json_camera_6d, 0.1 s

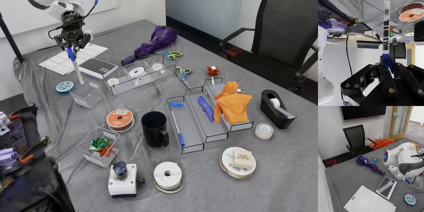R -321 -191 808, 15 90 -40, 99 -13 9, 15. Camera 601, -6 -75 -66
{"arm": {"position": [-0.321, -0.191, 0.808], "rotation": [-0.028, 0.409, 0.912, 0.988, -0.127, 0.087], "gripper": 0.015}}

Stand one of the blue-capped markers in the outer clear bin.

{"arm": {"position": [-0.306, -0.145, 0.811], "rotation": [-0.023, 0.403, 0.915, 0.988, -0.132, 0.083], "gripper": 0.000}}
